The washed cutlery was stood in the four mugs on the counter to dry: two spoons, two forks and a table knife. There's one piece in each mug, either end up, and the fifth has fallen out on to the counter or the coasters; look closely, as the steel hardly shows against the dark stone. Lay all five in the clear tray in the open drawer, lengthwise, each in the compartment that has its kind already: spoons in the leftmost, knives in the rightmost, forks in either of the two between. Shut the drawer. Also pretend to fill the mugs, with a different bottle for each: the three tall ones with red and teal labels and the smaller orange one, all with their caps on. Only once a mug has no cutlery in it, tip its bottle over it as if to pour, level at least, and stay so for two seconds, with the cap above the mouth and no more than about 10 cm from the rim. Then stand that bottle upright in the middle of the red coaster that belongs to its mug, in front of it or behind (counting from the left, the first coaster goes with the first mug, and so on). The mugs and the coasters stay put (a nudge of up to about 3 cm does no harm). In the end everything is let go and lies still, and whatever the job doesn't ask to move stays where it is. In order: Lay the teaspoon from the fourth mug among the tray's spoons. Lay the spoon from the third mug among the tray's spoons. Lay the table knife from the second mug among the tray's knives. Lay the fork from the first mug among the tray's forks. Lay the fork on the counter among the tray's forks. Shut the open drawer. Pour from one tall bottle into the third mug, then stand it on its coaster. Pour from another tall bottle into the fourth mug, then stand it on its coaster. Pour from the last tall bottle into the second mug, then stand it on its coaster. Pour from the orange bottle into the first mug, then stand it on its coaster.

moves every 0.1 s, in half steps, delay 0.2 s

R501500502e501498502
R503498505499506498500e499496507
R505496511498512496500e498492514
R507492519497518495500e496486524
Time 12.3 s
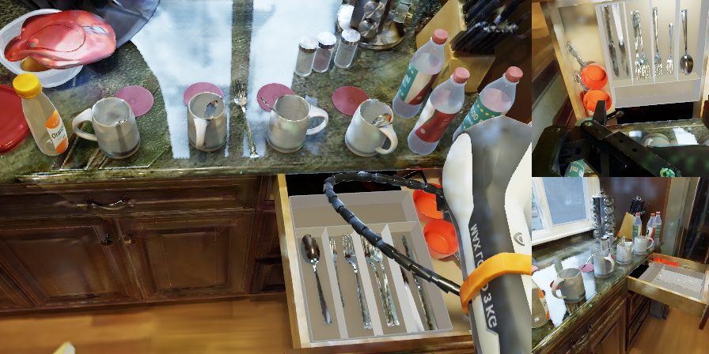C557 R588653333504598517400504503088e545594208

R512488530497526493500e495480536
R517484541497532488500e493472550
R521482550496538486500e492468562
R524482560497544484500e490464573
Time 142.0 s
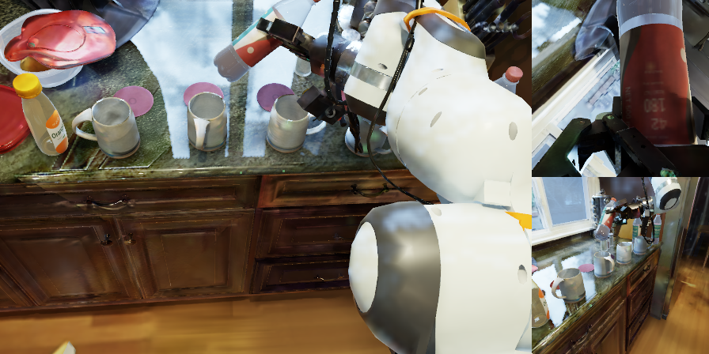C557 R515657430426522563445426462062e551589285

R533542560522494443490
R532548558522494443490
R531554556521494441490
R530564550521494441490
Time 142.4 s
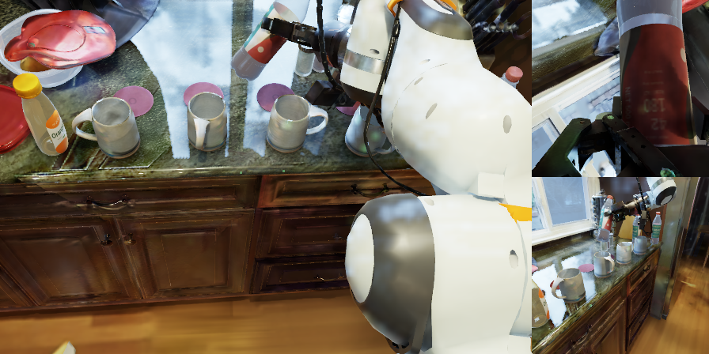C557 R518660436431534564430447453062e551590288

R529568546522494443490
R526580541522494443490
R524586537520494444490
R519570531515496457490
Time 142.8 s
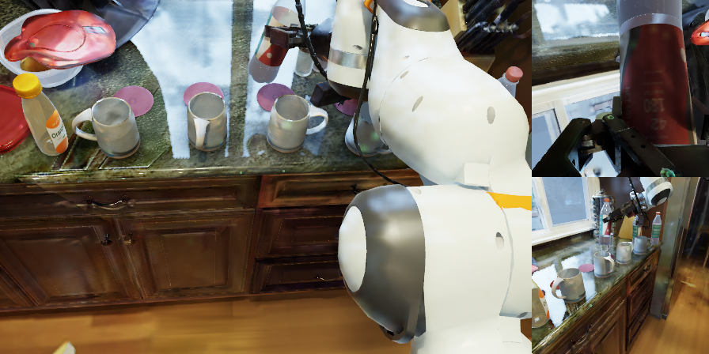C557 R521667440440545566420472446062e550592291

R515564526511496468490
R514556524509498476490
R516552524508500481490
R513546523508500483490
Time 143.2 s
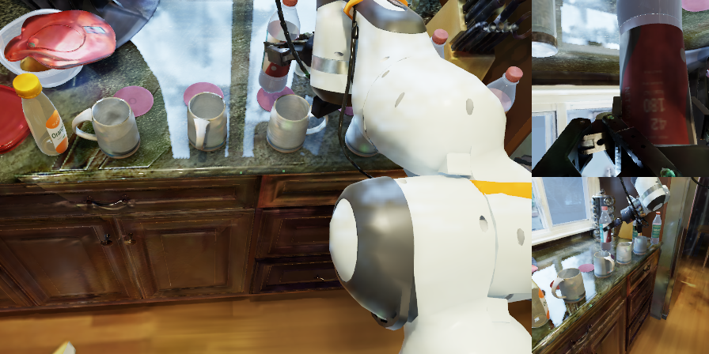C557 R522676442447551568419491443062e549594295

R510540522506502488490
R510534522505502491490
R509532520503502492490
R509530520504502494490
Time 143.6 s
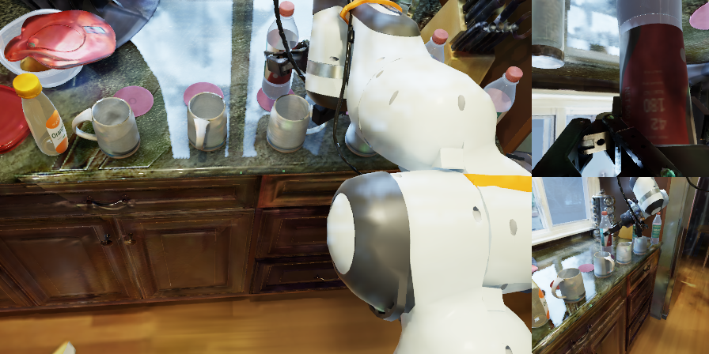C557 R523681442449552568419497442062e549596297

R509530520502502495490
R509530520502502495490
R510524517502502495490
R510520517502504495490
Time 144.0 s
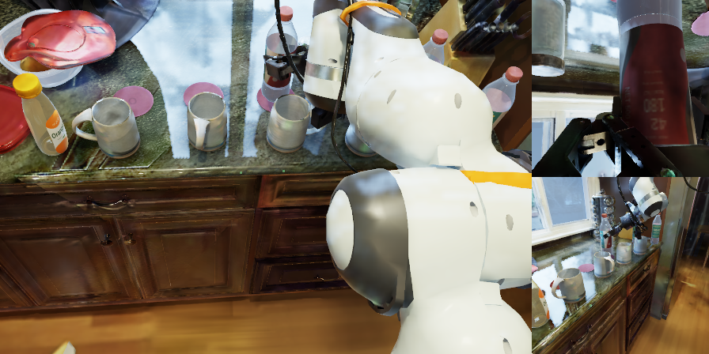C557 R523684443449552568419497441062e549596299

R510514517502504495490
R510512517504504494490
R509512518504502494490
R510512517502502495490
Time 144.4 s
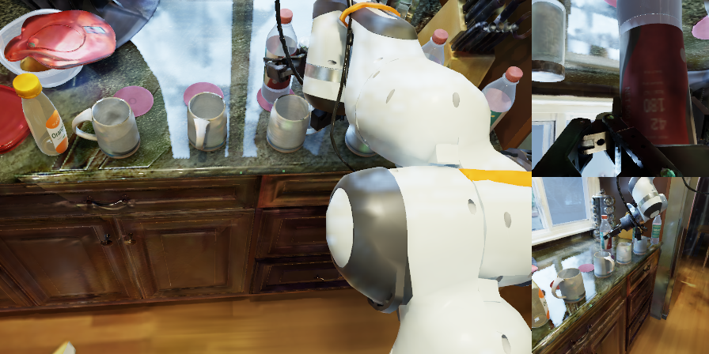C557 R523685443449552568419497442062e549597299

R507512514
R505510511
R503506507
R504500503
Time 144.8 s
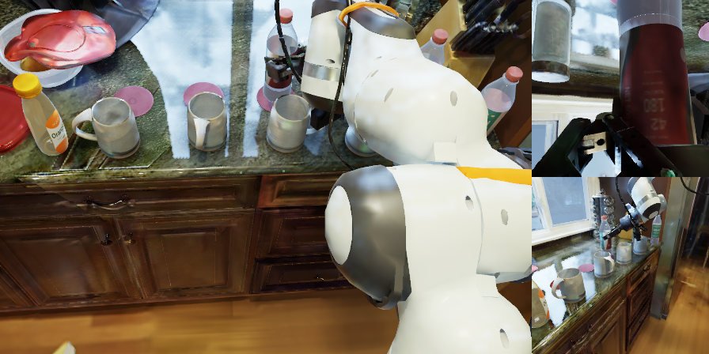C557 R524686444450553569418499442062e549598300

hold
R501496497
R501498497
R500498496
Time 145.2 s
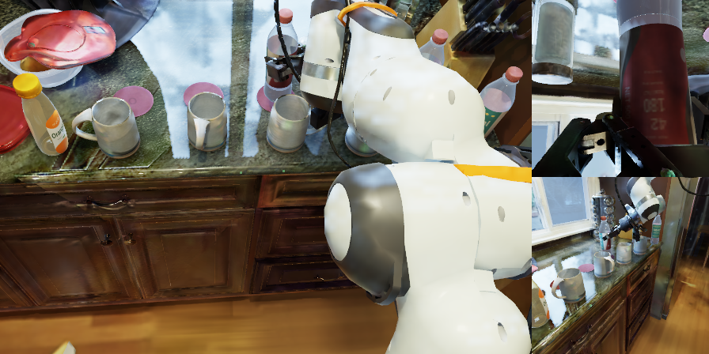C557 R524687445451553569418500443062e549599302

R500500496
R500500496
R500500496
R500500496
R500500496
R500500496
R500500496
R498500496
R498500496
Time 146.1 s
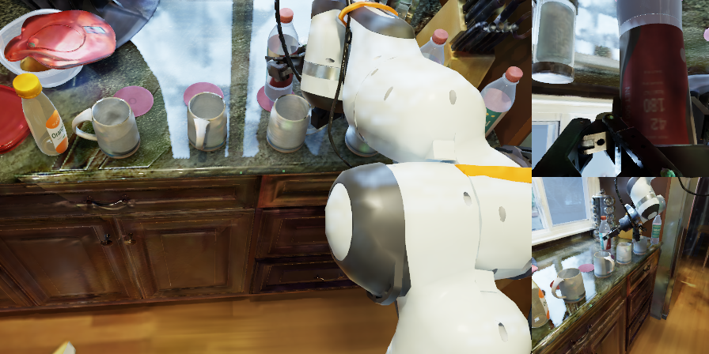C557 R524687445451553569418500443062e550599302

R498500496
R500500496
R493500490
R489498485
R489504485
R493510490
R497508495
R500508496
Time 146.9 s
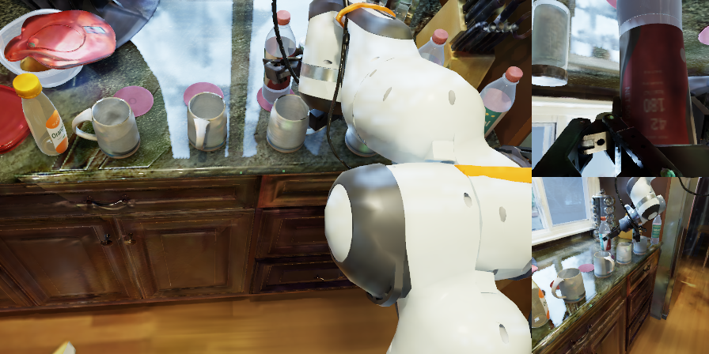C557 R523688444451553569419499442062e549598301

R500508496503502501527
R500508496503502501527
R500508496501502502527
R501506497500502500518
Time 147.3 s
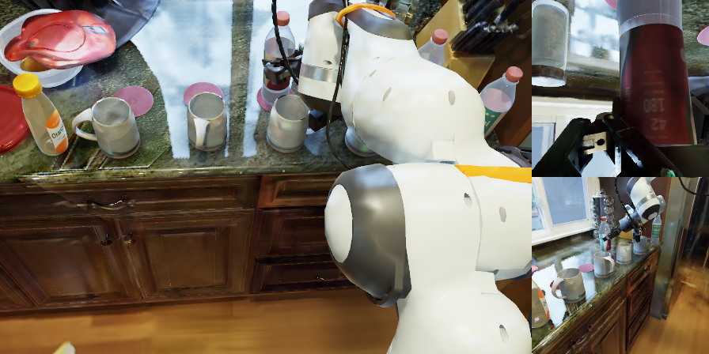C557 R523688444450553569419500442066e549598301

R501504497500502500509
hold
hold
hold
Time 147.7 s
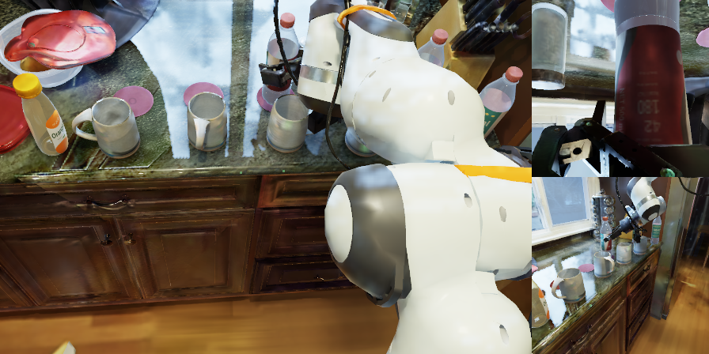C557 R522689443450553569419500442088e549598301

hold
hold
hold
hold
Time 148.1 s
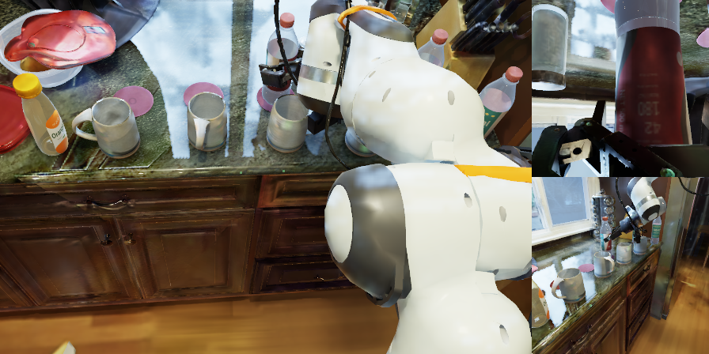C557 R523689443451553569418500442088e549598301

R513484481
R528468460
R545450437
R555438419
R566452420499504503500
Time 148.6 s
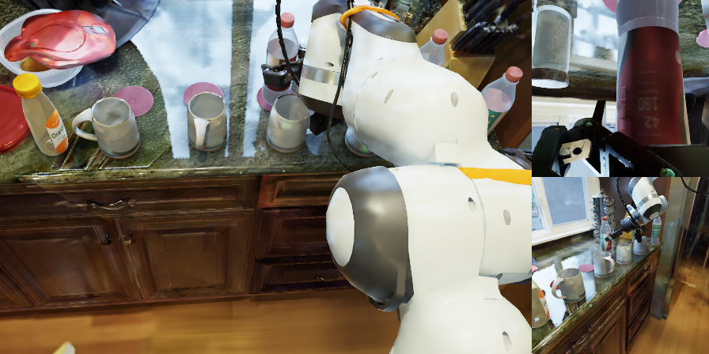C557 R525687441452553570418500443088e550597298

R572470424500510504500
R578488432498514505500
R557498451498510505500
R561500460500512504500
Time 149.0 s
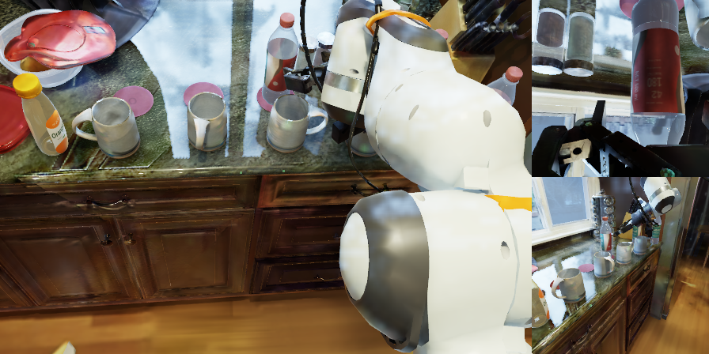C557 R536680432457553573415502448088e550590288

R567498468502514504500
R580496469502518504500
R567494477501514502500
R572492479501518502500
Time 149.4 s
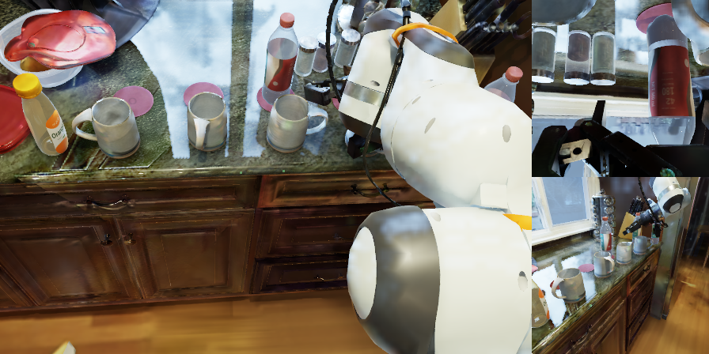C557 R545681427462553575411501454088e551588283

R576492482501520502500
R587494483501524502500
R569494487503518501500
R574494492503518501500
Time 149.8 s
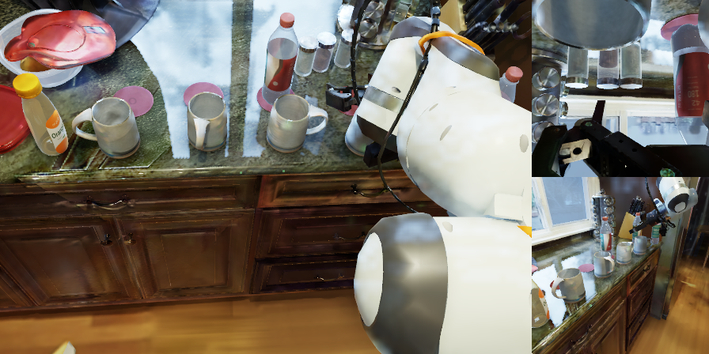C557 R558681423470553579406500465088e552587280

R580494495502520499500
R592494498500522500500
R573494501503518501500
R578492510503518501500
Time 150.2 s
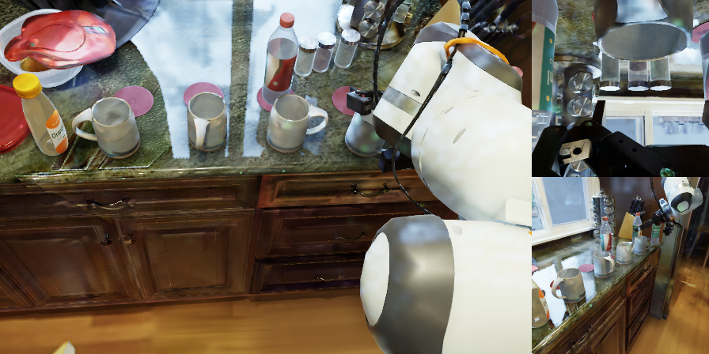C557 R570681420479553582403500476088e553586279

R583490516503518501500
R590490522502520499500
R578492525503516501500
R571498533503512501500
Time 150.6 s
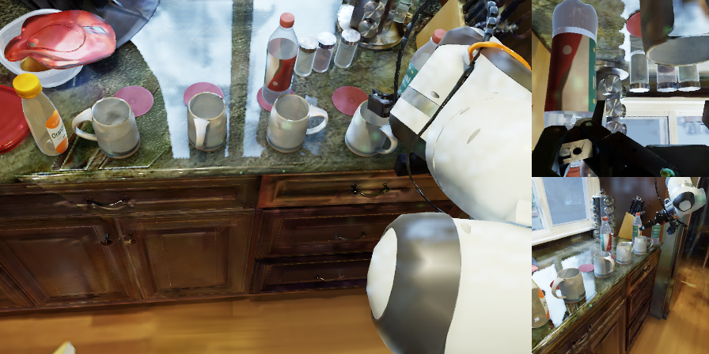C557 R581680419487553584401500485088e554586279

R563502539501510502500
R557504541501508502500
R551506542501506502500
R545506539
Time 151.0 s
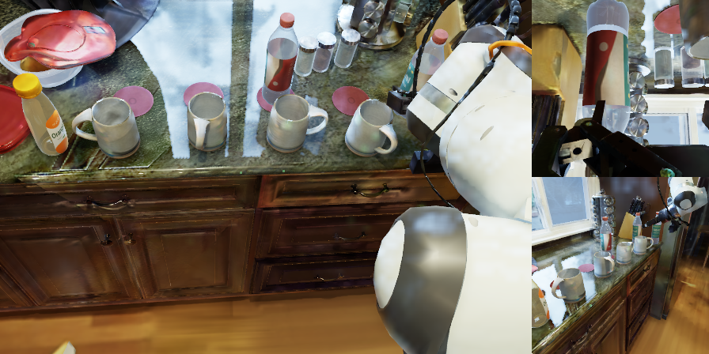C557 R590679420493552585400501491088e556587280

R539506535499504503500
R535506532
R532504531
R530504530498502501500
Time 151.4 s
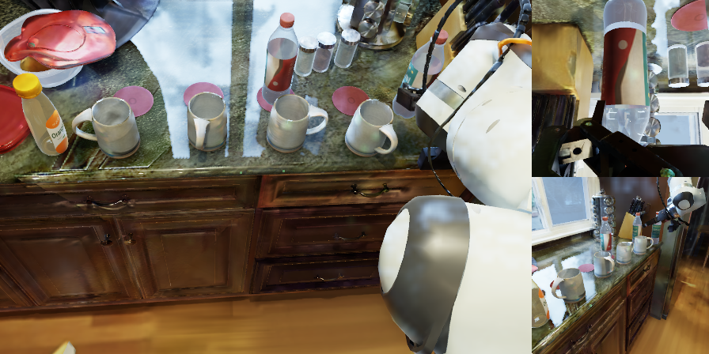C557 R596679422495552585400501493088e557588282

R530504530
R526504527
R521506526
R517506523
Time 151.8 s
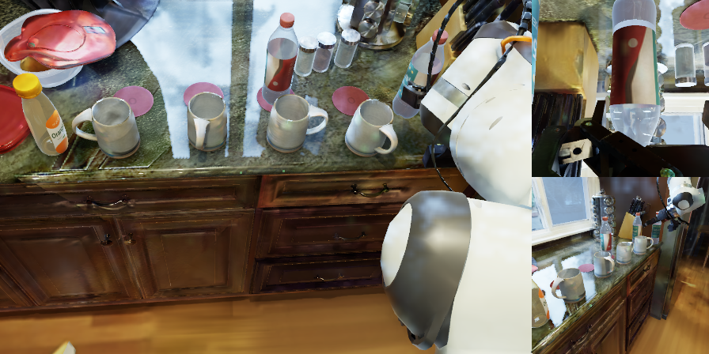C557 R598679423495552586400501494088e558589284

R515506522
R513504523
R513504523
R511504519
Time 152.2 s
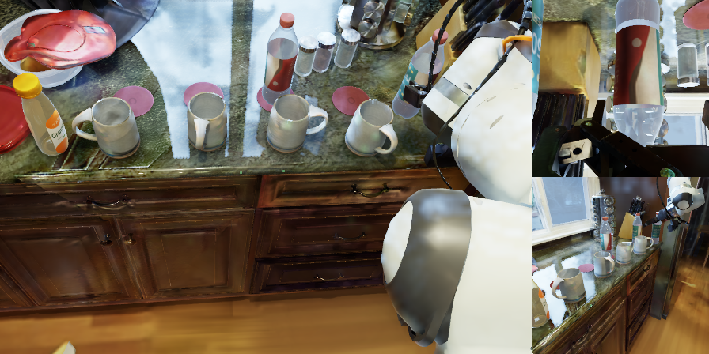C557 R599679424496552585400501494088e558589284

R507506514
R503504507
hold
hold
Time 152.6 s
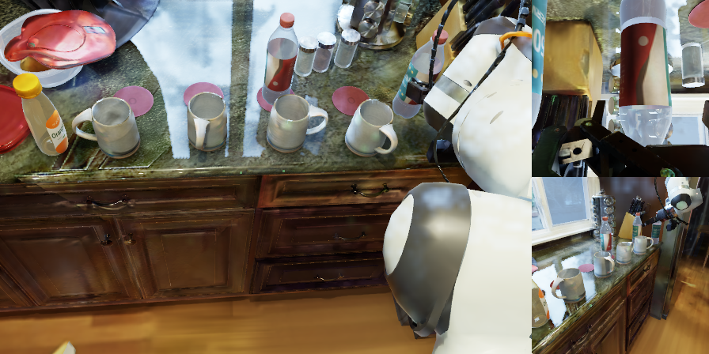C557 R601680426496552585400500495088e559590286

R496496497
R496496497
R496498497
R496498497
R495512522
R494528547
R495534555
R498548572
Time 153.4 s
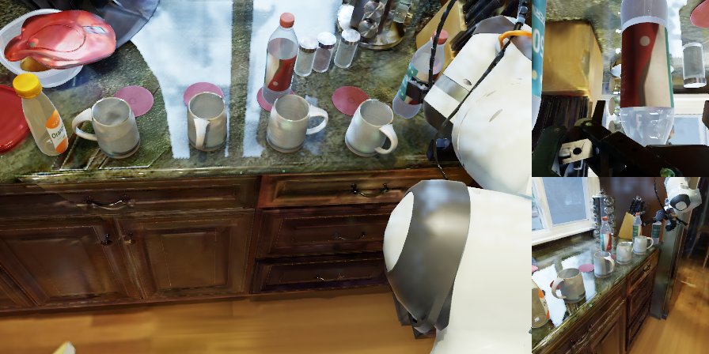C557 R601680427496552585400500495088e559591287

R501556581
R505552577
R507544570
R508530549502506499500
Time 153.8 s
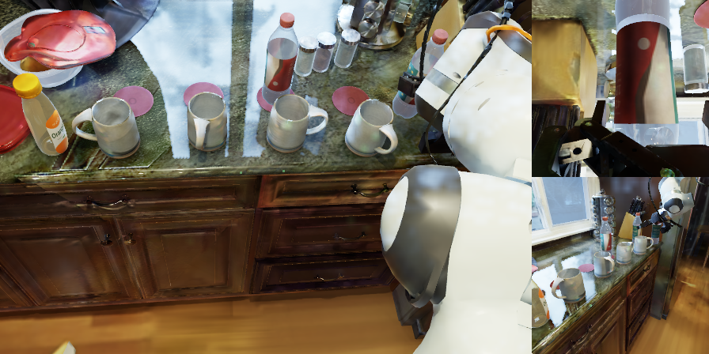C557 R599685435494553585400500493088e561595295

R508516531502506499500
R507504514502506499500
R506496504
R504496500502504499460
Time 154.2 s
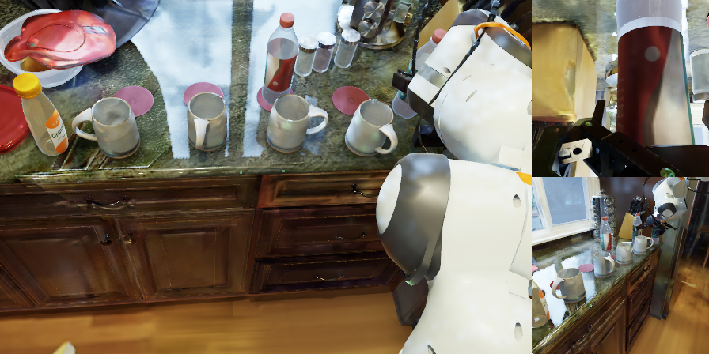C557 R599690442494553585400500493088e562600301

R503498501502504499460
R502498499503504501460
R502498499502504499460
R502498499502502499460
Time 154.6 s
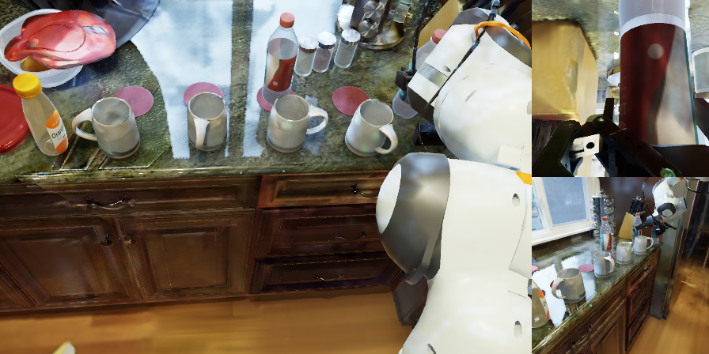C557 R600689442495553585400500494069e562600302

R502500499501500497460
R500500500501500497460
R500500500501500497460
hold
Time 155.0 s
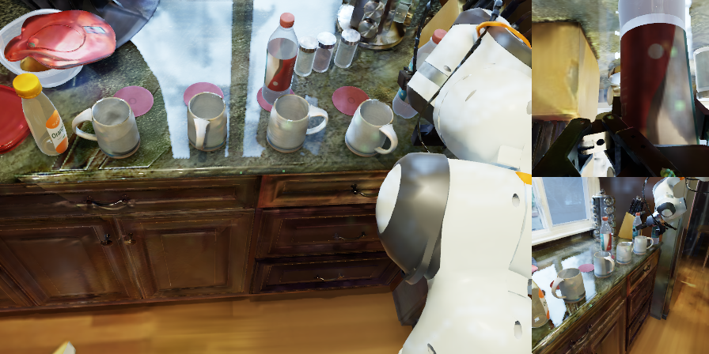C557 R600689442495552585400499495062e562600302

hold
hold
hold
R504474498
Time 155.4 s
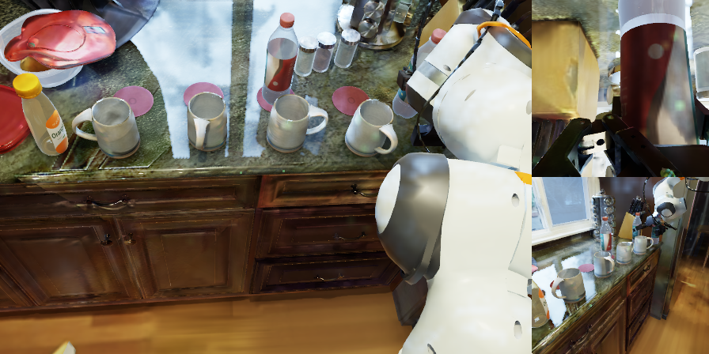C557 R600689442496552585400500495062e562600302

R504450498
R500416500
R496388500
R492408497
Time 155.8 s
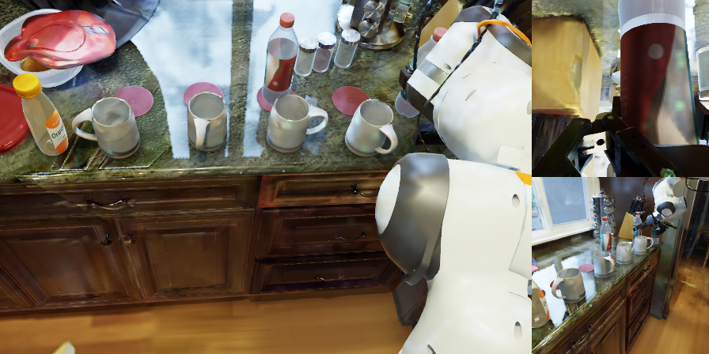C557 R600688442497552585400502495062e562600301

R488438494501500506490
R489476490499500507490
R489500490496500506490
R490506489494498507490
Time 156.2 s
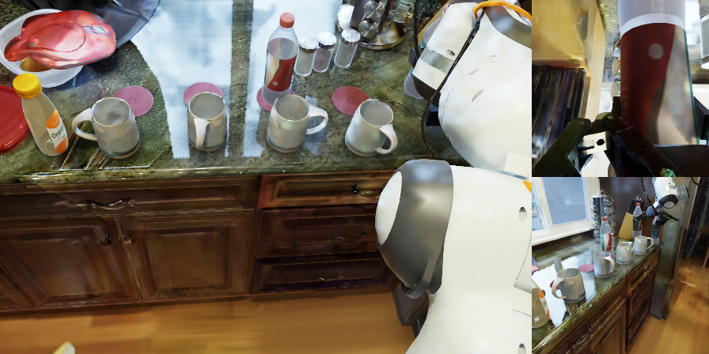C557 R601674443498551586400503496062e561597297

R489504490496498506490
R489500492498498505490
R490496494
R493494494
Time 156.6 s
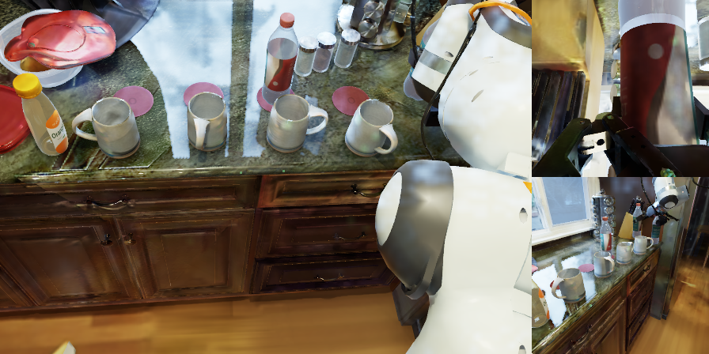C557 R601675443497552585400502496062e560596297

R496492497
R499494498
hold
hold
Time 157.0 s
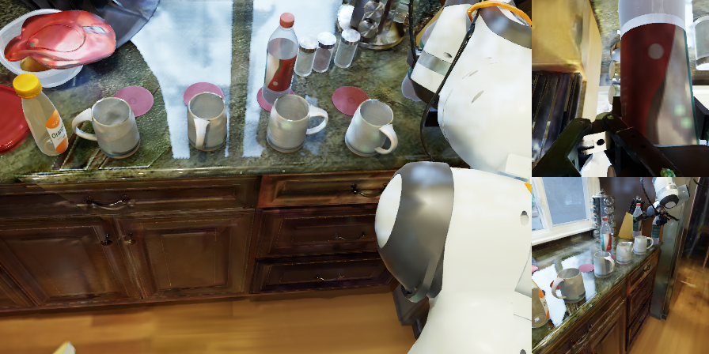C557 R600675442497552585400501496062e560596296

hold
hold
hold
hold
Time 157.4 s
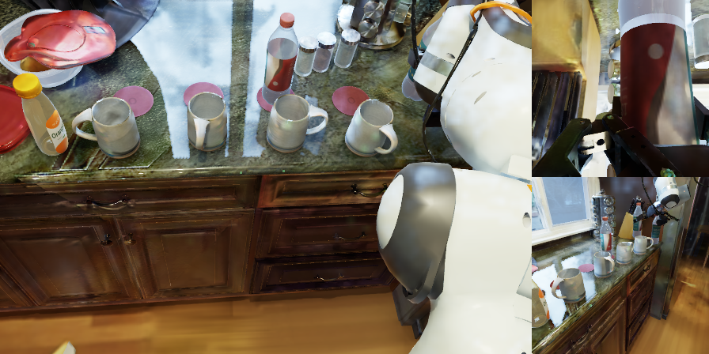C557 R600674442496552585400500495062e560596296

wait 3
R487478502499500516490
R474456501500498533490
R460442495500498547490
R449438486501500553490
R443446478501500557490
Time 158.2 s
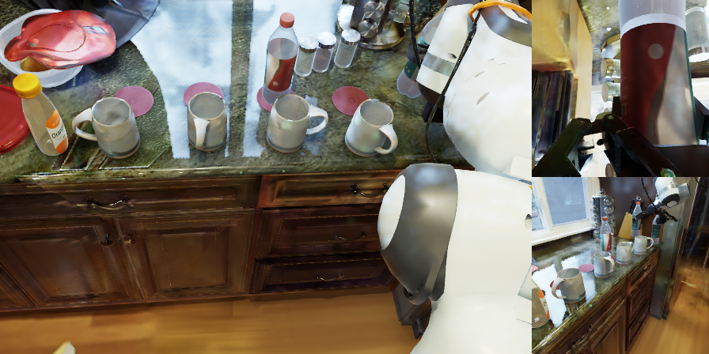C557 R598672443490551585401491494062e561595295

R437456474501500557490
R436466473501500557490
R438470472501500557490
R438474472501500559490
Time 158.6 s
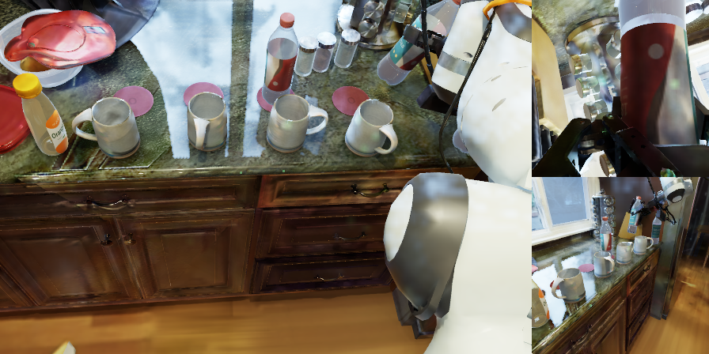C557 R589664441475546585407464492062e560592290

R440476471501502559490
R442480470502502561490
R441484468502502561490
R444486467502502561490
